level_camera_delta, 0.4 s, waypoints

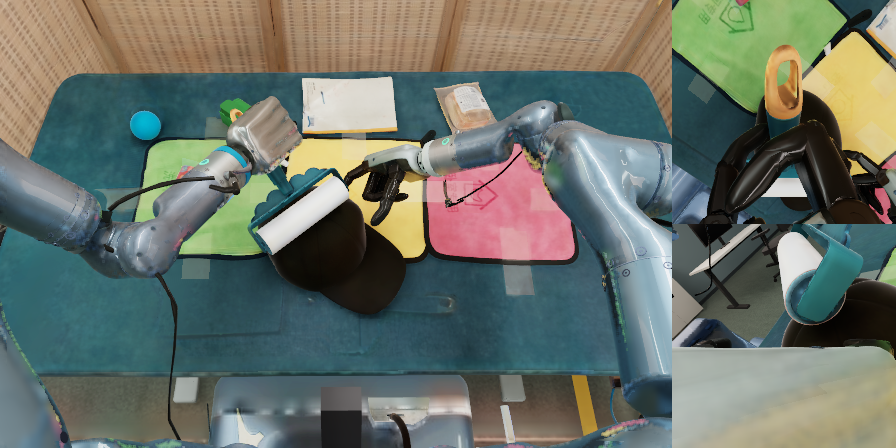R 39 703 435, -69 27 -67, -51 47 72, 96, tips -18 78 133, -24 158 136, -35 86 99, -47 84 79, -64 80 72. L -117 608 480, -12 97 19, 76 -4 65, 25, tips 26 95 109, 50 122 128, 46 83 83, 57 81 65, 70 83 52. Camera 844, 0 87 50, 100 0 0

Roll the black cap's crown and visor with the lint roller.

R499505500501501500501i500500500 L497521501502499501494t500500501i500500500
